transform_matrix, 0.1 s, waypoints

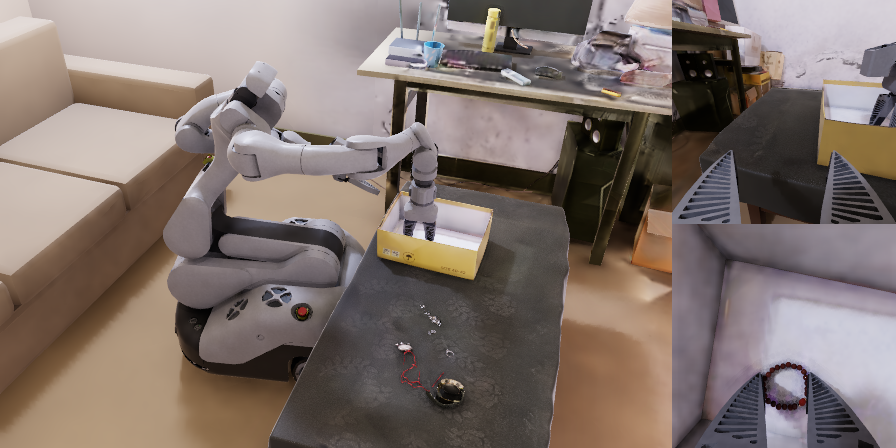R 482 18 23, 0 4 -100, 100 -7 0, 58. L 331 264 100, 93 1 -38, 1 -100 0, 119. Base. Camera 437 -1635 1221, -11 82 -56, 99 13 0
right matrix: 0.070 0.998 0.005 0.482 0.997 -0.071 0.044 0.018 0.044 0.002 -0.999 0.023; gripper: 0.058
left matrix: 0.376 0.008 0.926 0.331 0.002 -1.000 0.008 0.264 0.926 -0.001 -0.376 0.100; gripper: 0.119
base: 0.000 0.000 0.000

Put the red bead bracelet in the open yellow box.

right matrix: 0.073 0.997 -0.001 0.482 0.996 -0.073 0.044 0.018 0.044 -0.004 -0.999 0.023; gripper: 0.072
left matrix: 0.377 0.008 0.926 0.331 0.003 -1.000 0.008 0.264 0.926 0.000 -0.377 0.100
